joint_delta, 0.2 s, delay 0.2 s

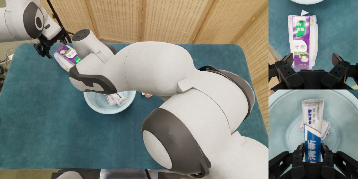R joints 22 36 19 -102 -15 123 136, 468 130 82, -14 -16 -98, -75 66 0, 36. L joints 13 14 -3 -115 1 129 87, 583 359 202, -1 0 -100, -85 53 0, 85. Camera 142 -19 858, 38 2 -93, 6 -100 1

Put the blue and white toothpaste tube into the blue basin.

R505517495503493516506465 L500500500500500500500501
